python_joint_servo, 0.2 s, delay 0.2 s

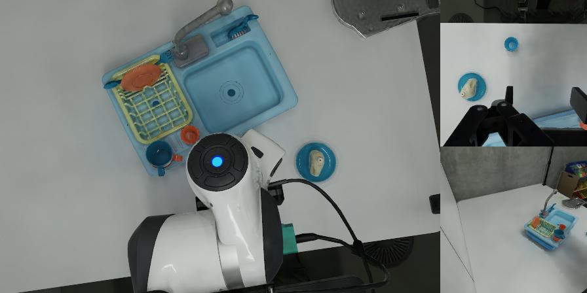R joints -4 -7 -2 -140 -9 120 2, 405 -71 320, -22 -10 -97, 1 99 -10, 67. Camera 459 -38 1154, 7 -1 -100, -17 -99 0
arm.servo_j([-0.070, -0.117, -0.038, -2.439, -0.161, 2.095, 0.028])
arm.gripper.move(0.067)

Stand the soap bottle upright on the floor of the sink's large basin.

arm.servo_j([-0.138, 0.002, -0.112, -2.453, -0.177, 2.302, -0.042])
arm.gripper.move(0.068)
